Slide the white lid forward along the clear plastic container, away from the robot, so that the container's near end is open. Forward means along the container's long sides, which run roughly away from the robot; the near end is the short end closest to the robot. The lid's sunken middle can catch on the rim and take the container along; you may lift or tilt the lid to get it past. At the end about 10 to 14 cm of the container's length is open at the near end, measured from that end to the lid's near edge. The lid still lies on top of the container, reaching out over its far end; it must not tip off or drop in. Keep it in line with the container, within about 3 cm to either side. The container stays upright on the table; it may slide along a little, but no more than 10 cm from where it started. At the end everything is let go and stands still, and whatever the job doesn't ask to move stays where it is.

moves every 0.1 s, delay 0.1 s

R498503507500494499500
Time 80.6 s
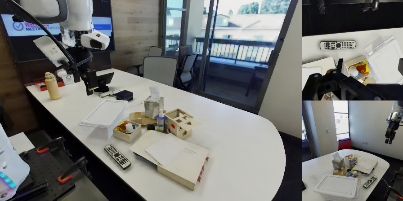C525 R442555381481596523430471565088e359461299

R495507513500487498500
R492512524501480497494
R491517532501476496494
R490521536501474495492
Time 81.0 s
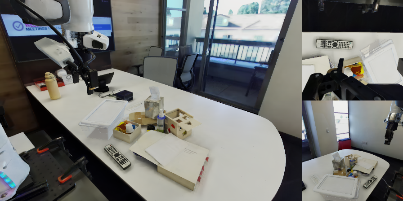C525 R440557386480596520420472554081e364459299

R489523537501474495500
R489524537501473495495
R489524537501473495500
R490524537501473496495
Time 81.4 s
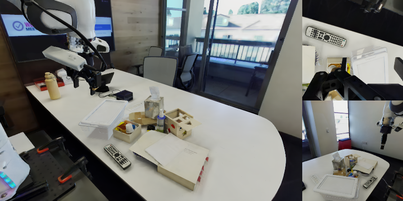C525 R436563395480597516409476533077e372456303

R490524538501473496500
R491524538501473496495
R493523539501473496500
R494524539501473496495
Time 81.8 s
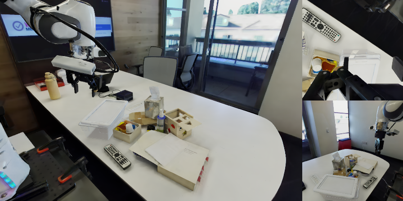C525 R431571406481598511402481503070e382452312

R494525539501473496500
R494527539501473496495
R494528538501473496500
R495529538501473496495
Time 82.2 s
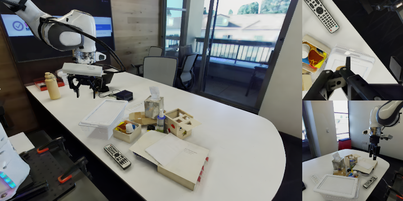C525 R428578414483598507403485480065e387450323

R495530537501473496500
R496532537501473496494
R496533536501474496500
R496534536501474496494
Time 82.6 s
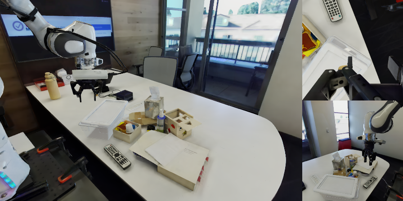C525 R425588424486599504413490451057e391450339

R495535535501473496500
R495536534501473496495
R496537534501473496500
R496538533501473496495
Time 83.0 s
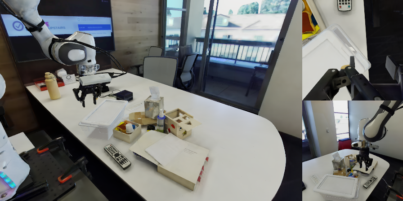C525 R422598431490600501429493429052e392452354

R496539532501473496500
R496540531502473496500
R497538528502475496500
R499529523502481497500
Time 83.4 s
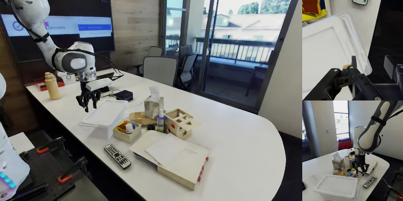C525 R420609438495600499451497413049e393457368

R500525520501484498500
R500521518501486498500
R501518517502487498500
R501516515502488498500
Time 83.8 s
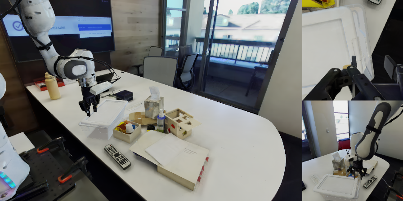C525 R420615441497600499463498407049e393461375

R501513513502490498500
R502511512501491499500
R502510511501492499500
R503509511501491499500
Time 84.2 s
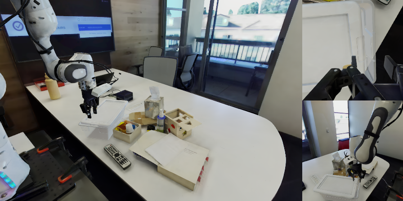C525 R419620443498600499472499404049e393464380

R503509511501491498500
R503508509501492498500
R503505508501495499500
R503503507501496499500
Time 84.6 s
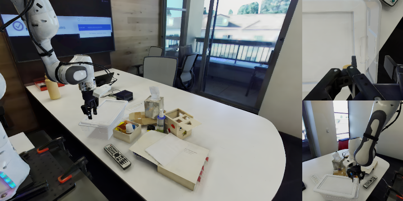C525 R418622444500600499478499402049e393465382

R504501507501497500500
R504500507
R504500506
R503500505
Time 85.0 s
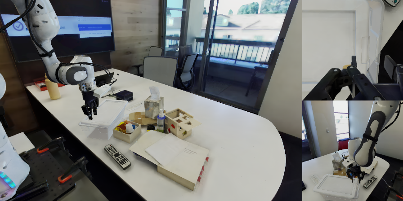C525 R419622445500600499480499402049e393466382

R502500503
hold
hold
hold
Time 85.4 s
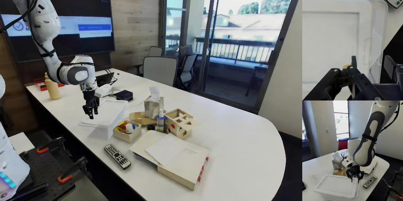C525 R419622446500600500481500402049e394466383

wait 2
R500505500
R500510501
R500516502
R501519503
R501520503
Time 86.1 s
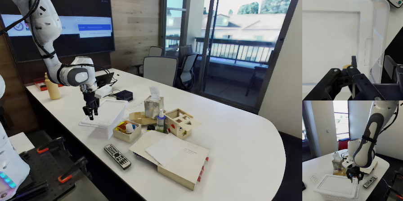C525 R419625446500600500481500402049e395468385

R501520503
R501518503
R500517502
R500512502
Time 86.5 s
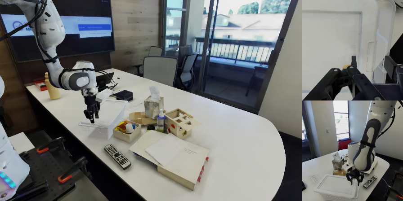C525 R419631447500600500481500402049e396471389

R500510502
R500509502
R500507502
R500507501
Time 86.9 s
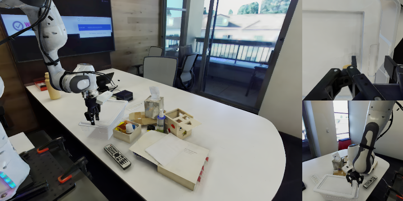C525 R419634447500600499481500402049e397474391

R500507501
R500507501
R500508501
R500507500
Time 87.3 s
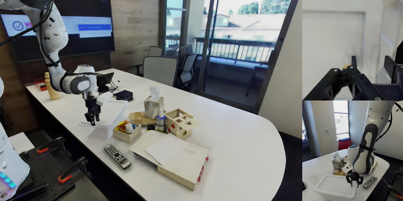C525 R420635447500600500482500402049e398475391

R499507500
R499507500
R499507500
R499507500
R499507500
R499507500
R499507500
R499507500500501500460
R499507500500501500460
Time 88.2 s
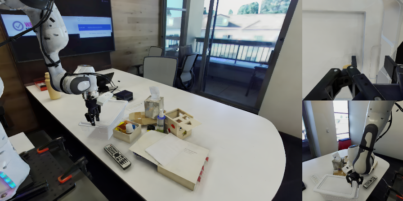C525 R420635447500600500482500402048e398475391

R499507498500501500460
R498508495499501501463
R498508495499501501471
R498508495499501501472
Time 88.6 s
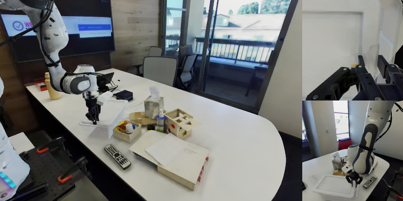C525 R420635448501600501482502402028e398475391

R498508494499501501473
R498508494499501501473
R498508494
R498508494
R498508495
R498508495
R498504495
R498500495500501500490
R498496495
R498492495501501500490
R498489494
R498486494502501500490
R498487494
R498487494
R498487494
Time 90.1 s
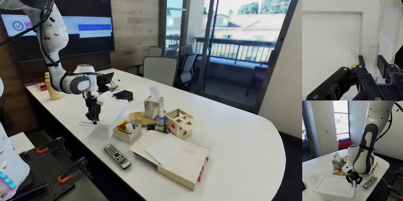C525 R420634449501600502482502402027e398474391

R498487494
R498487494
R498488495
R498490497
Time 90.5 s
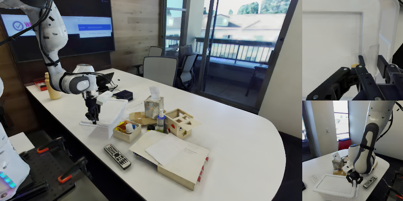C525 R420633448501600503481503402027e398473390

R499493499
R499497500
hold
R500503501
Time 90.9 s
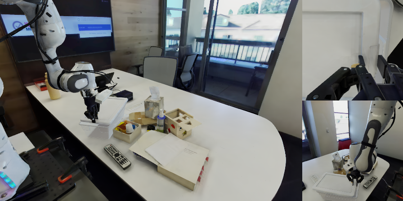C525 R419630447500600504481504402027e397471388

R500503501
R500503502
R500503502
R500503502
R501503501
R501503501
R501503501
R501503502
R501502502
R501501503
R501501503
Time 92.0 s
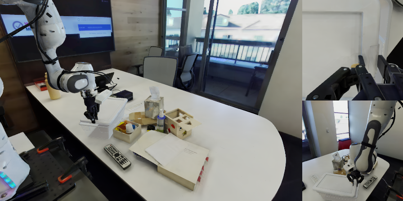C525 R419631447500600503481503402028e397471388

R501500502
hold
hold
hold
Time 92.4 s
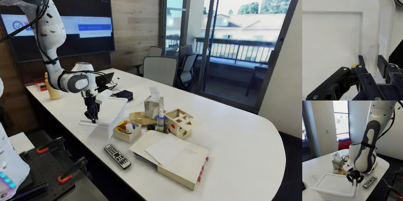C525 R420631448500600504481504402028e397472389

hold
R501500505
R502500511
R504500521
R505501529
R506501536
R506502538
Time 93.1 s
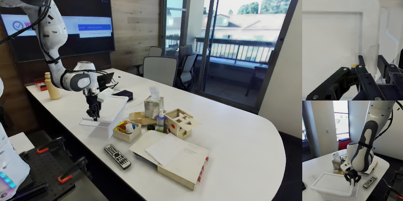C525 R421630455500600505481505402028e398474390

R505503529
R505504525
R504504521
R504503519
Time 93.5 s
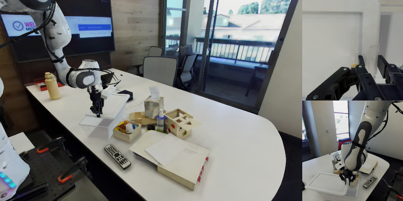C525 R422631464499600505481505402028e398477393

R504502514
R504502511498501498490
R504503509498501498490
R503503508497501498490
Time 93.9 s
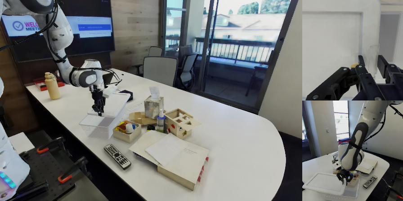C525 R423631468499600506481506402028e398479395

R503502507497501498490
R503503506497500498490
R503505505
R502506503
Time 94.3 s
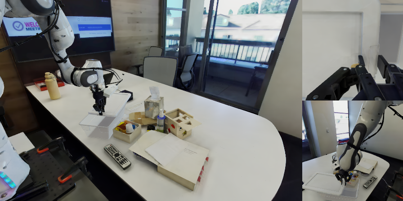C525 R423631471499600506481505402028e398480396

R502506501
R501506499
R501505498
R501505497
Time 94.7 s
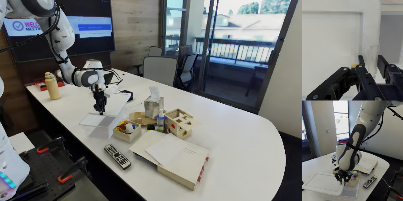C525 R423632472499600506481505402028e398481397

R501504497
R501504497
R501504498
R501503498
